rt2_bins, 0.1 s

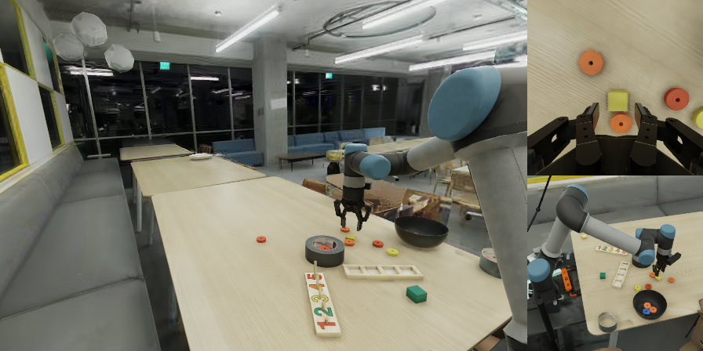R 592 -300 59, 0 1 -100, -99 -17 0, 46. Camera 195 563 477, 68 -69 -24, -72 -70 -3

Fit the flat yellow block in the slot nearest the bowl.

0 128 128 126 128 128 128 116
